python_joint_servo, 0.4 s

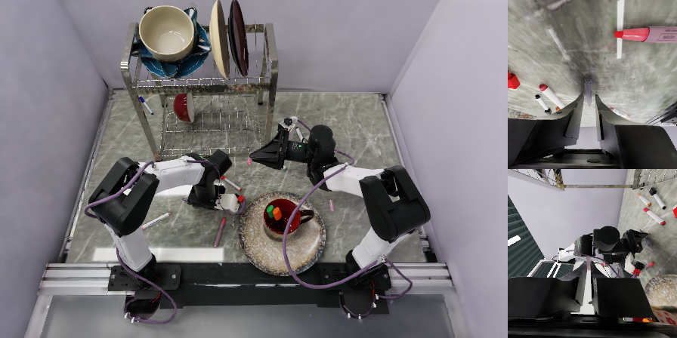R joints 22 95 43 50 -55 90, 290 -10 230, 21 98 -2, -3 -2 -100, 10. L joints -37 101 56 -46 -1 68, 241 170 15, 0 1 -100, -97 26 0, 25. Camera -184 8 956, 51 -2 -86, -1 -100 2
right.servo_j([0.385, 1.660, 0.746, 0.872, -0.960, 1.574])
right.gripper.move(0.010)
left.servo_j([-0.649, 1.769, 0.986, -0.805, -0.019, 1.191])
left.gripper.move(0.025)

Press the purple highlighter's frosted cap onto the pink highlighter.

right.gripper.move(0.000)
left.servo_j([-0.669, 1.719, 1.056, -0.925, -0.016, 1.093])
left.gripper.move(0.026)
